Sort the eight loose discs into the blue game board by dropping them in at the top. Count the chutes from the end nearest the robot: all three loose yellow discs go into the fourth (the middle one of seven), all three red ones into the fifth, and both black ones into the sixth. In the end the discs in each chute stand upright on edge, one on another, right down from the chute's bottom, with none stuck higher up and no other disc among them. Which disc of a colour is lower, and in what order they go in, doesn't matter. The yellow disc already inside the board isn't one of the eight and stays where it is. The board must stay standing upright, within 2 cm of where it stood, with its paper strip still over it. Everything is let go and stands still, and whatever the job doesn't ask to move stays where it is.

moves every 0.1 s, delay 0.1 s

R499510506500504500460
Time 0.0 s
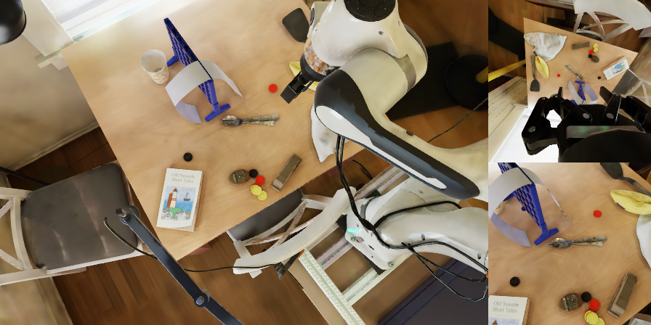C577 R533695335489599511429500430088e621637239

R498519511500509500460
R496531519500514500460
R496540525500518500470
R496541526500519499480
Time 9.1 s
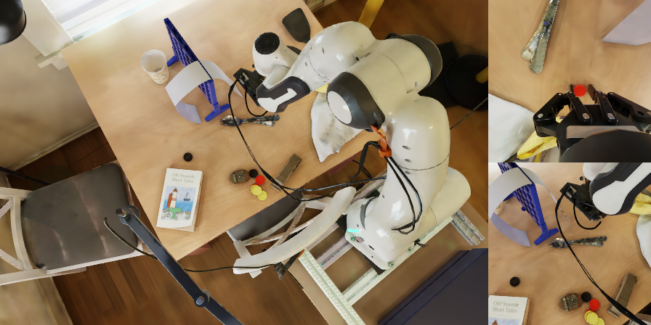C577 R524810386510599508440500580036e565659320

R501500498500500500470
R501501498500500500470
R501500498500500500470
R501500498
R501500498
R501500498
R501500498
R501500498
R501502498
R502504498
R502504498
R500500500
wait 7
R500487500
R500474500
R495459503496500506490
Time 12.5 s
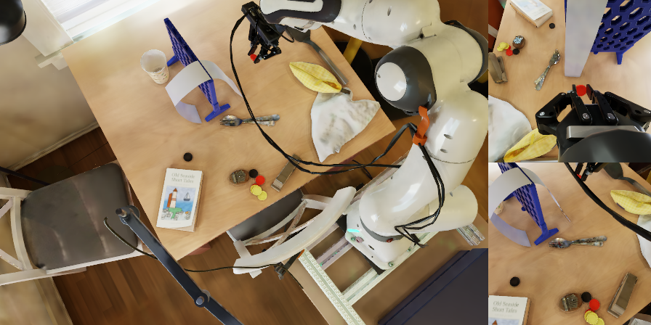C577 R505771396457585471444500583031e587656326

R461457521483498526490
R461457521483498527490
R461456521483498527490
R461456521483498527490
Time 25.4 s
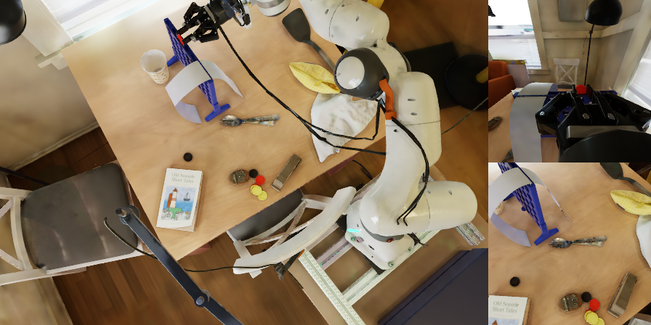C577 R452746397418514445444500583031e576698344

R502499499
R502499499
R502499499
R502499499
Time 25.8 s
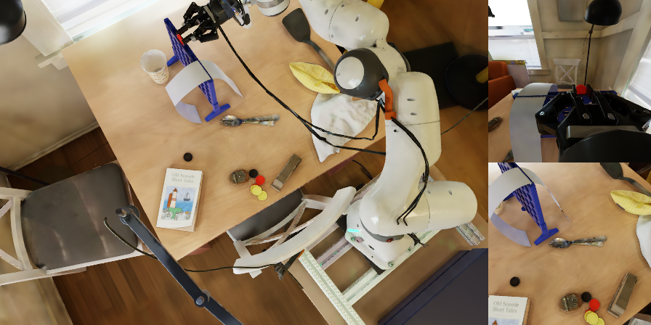C577 R451745398418514445444500583031e575698344

R502500498500500500514
R502500498500500500514
R501500498500500500514
R501500498500500500507
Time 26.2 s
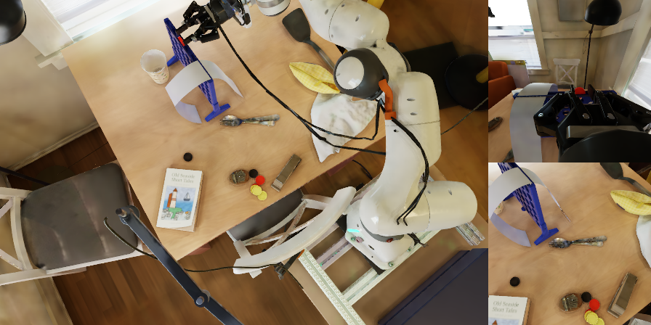C577 R452745398418514445444501583042e575698344

R501500498
R501500498
R501500498
R501500498
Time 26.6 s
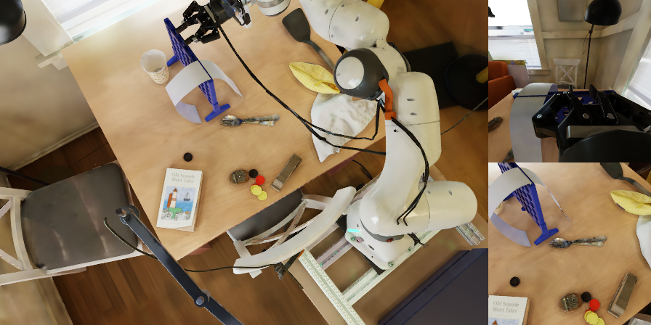C577 R452745398418514445444501583045e575698344

R501500498
R501499499
R501499500
R507488495504499498500
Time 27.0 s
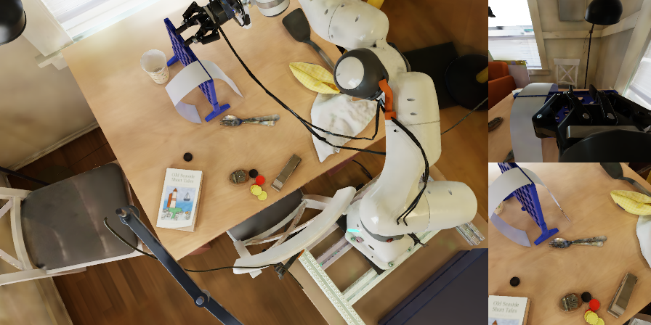C577 R452746397418514444444501583045e576697344

R511478490508498495500
R514468472513495491500
R514462455519494486500
R511470446520494484500
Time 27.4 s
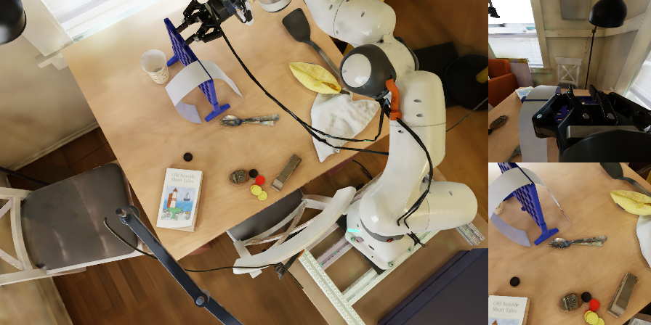C577 R454739394420519443442498581045e578689342

R509480441520495484500
R508490442519495485500
R509500458514497489500
R508506461514497490500
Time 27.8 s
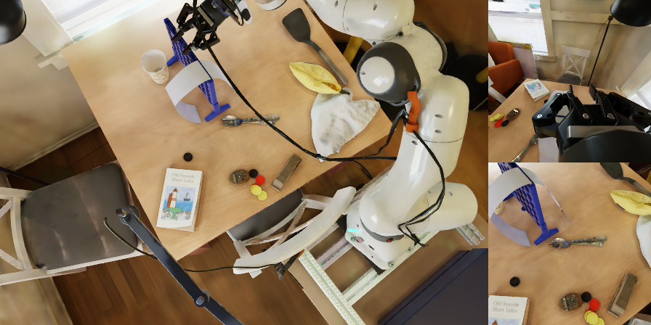C577 R454730378427538443436494577045e580667333

R505507461514497490500
R502507455515496489500
R499503464513496492500
R496504462514496492500
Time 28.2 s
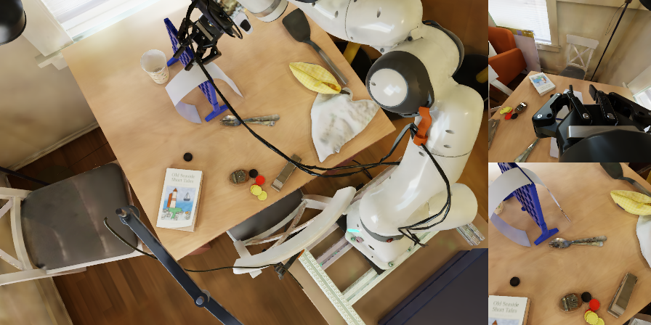C577 R455731367434551445433493574045e580656324

R495507461514496491500
R494511457515495490500
R494508466512496492500
R493511466513496491500
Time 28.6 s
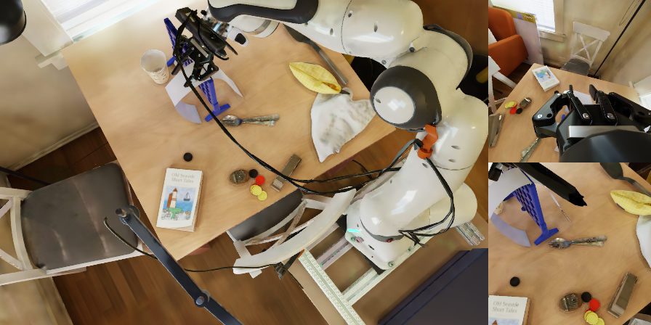C577 R455734355441562449429490570045e578649316

R493515466513497491500
R493519462515496490500
R493515470512497492500
R492518470512497492500
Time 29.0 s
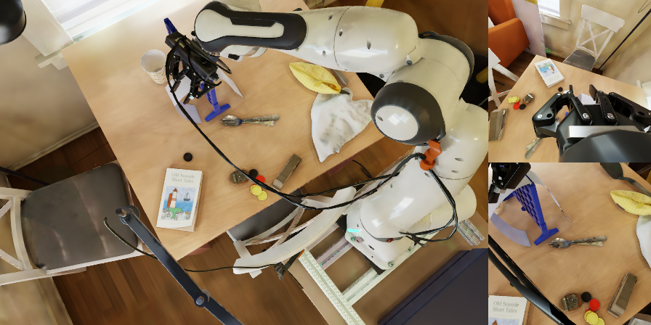C577 R454739345449573454425489566045e576645309

R492521472513497492500
R491527470514496491500
R490521476511497493500
R489523476511496493500
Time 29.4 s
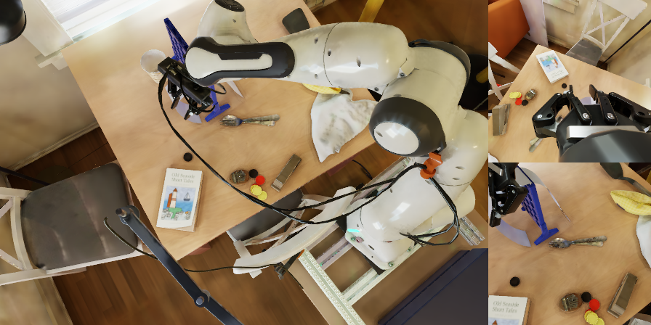C577 R453747337458582461422489562045e573643304

R489527478512496492500
R489533477514495491500
R488525481511496494500
R485529481510496494500
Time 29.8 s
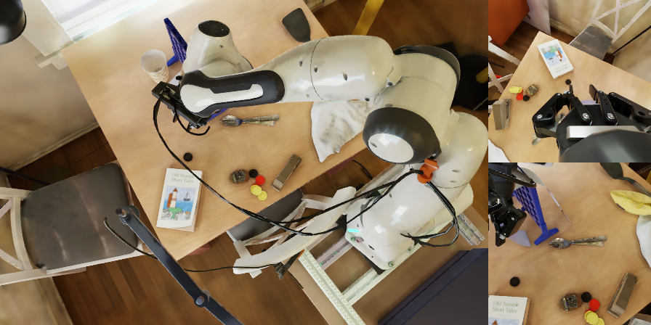C577 R454756331468589469419490557045e569643302

R485534483511496493500
R484542484512495492500
R482534485509496495500
R481537485509496495500
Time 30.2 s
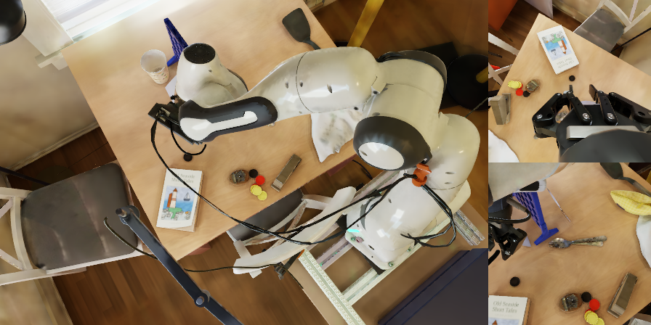C577 R454765327477595478416492553045e564645300

R481540487510495494500
R482545488512495493500
R480536488509495495500
R478538488509495495500
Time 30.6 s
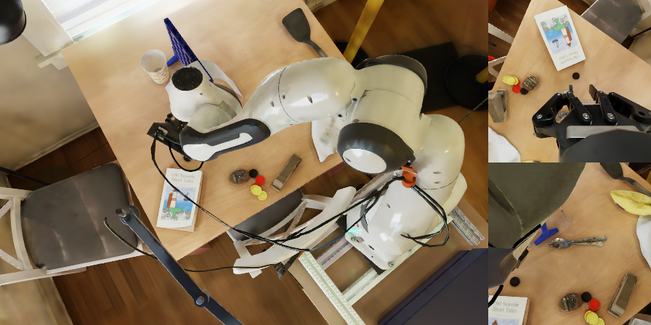C577 R455776324486598487413494549045e558648299

R477541491510495494500
R477544493512495493500
R475539493509495495500
R475537493508495496500
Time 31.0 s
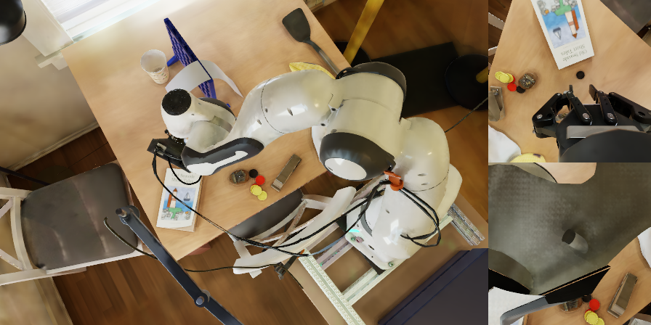C577 R456787322495600497411497546045e551652298

R476532495507496497500
R477530497507496497500
R477527495506496497500
R478524494505496498500
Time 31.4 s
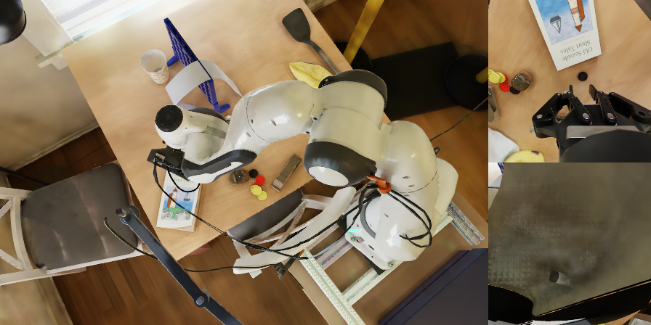C577 R455795322501600504410499543045e545657296

R479521494504496498500
R480518494504497498500
R480517494504497498500
R481517493504497498500
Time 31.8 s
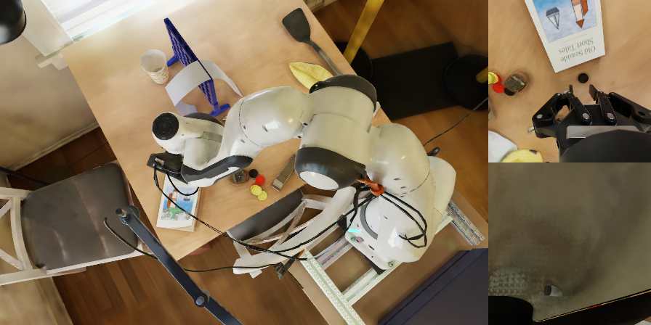C577 R454799322503600508409499542045e541660295

R482517493504497498500
R483515493503497498500
R483512493502497499500
R483509493
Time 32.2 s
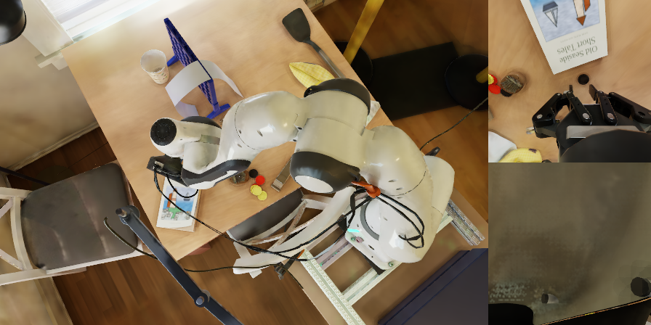C577 R454802322504599510409500541045e539661294

R483507493
R483507493
R483507493
R485507493
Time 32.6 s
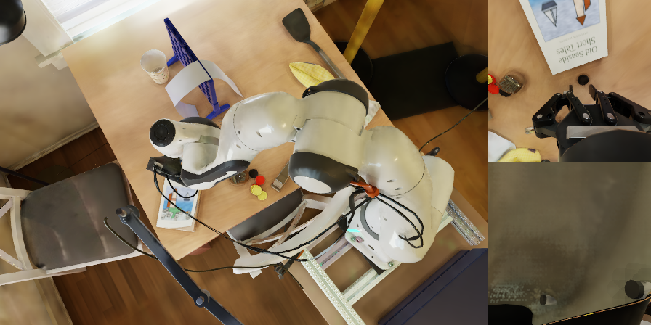C577 R453802322505599511409500540045e539662294

R487505495
R492502498
R496499501
R499497501
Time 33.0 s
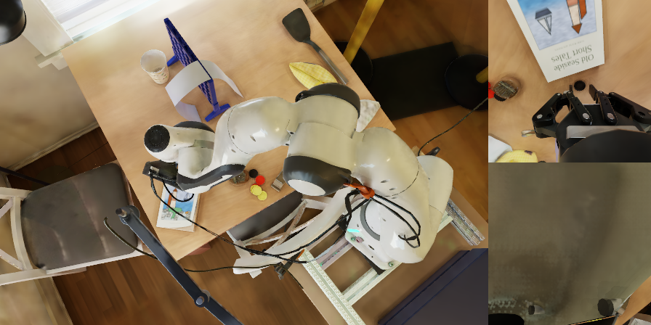C577 R450804321505599512408500539045e536665294

R501497501
R502498500
R503498500
R503498499
R503498499
R503498499
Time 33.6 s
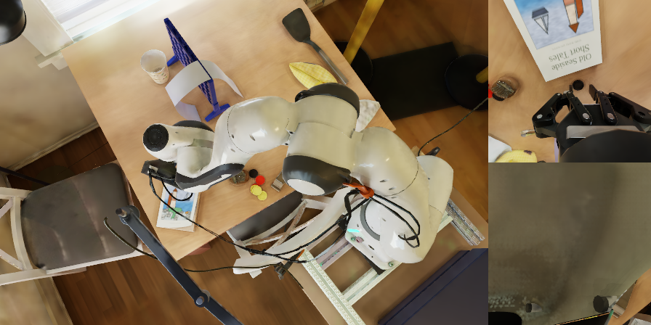C577 R449804321504599512408500539045e536665294

R503499499
R503499499
R503499499
R503499499
R503499499
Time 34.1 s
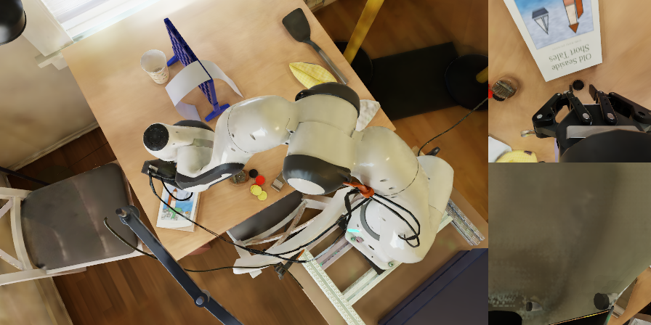C577 R449804321504599511408500539045e536665294

R502498499
R501498500
R500498500
hold
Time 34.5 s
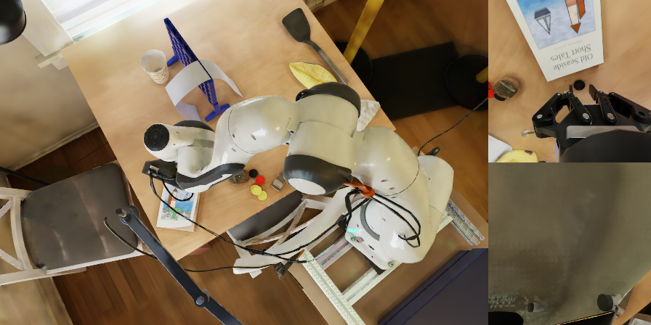C577 R450804321505599511408500539045e537665294

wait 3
R497503500
R496506499
R495506499
R495509499
R495512499
R495515500
R495515500
R494513500
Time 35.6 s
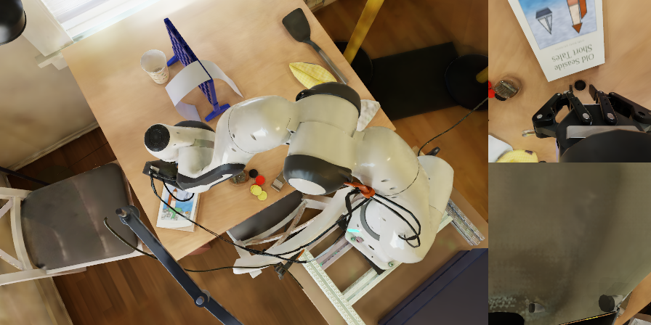C577 R450805320505599511408500539045e537665294

R492511501
R491509501
R491508501
R492507502
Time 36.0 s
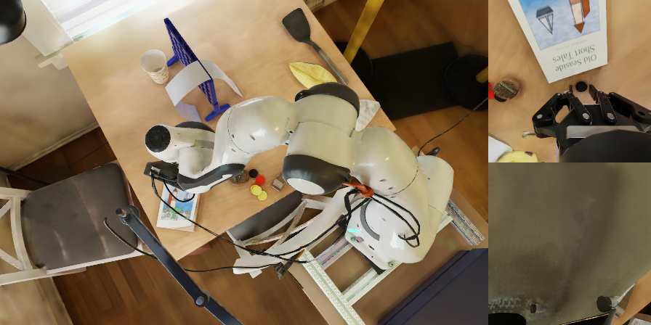C577 R451806320505599511408501539045e536666294

R493506502
R494504502
R496501502
R498500501
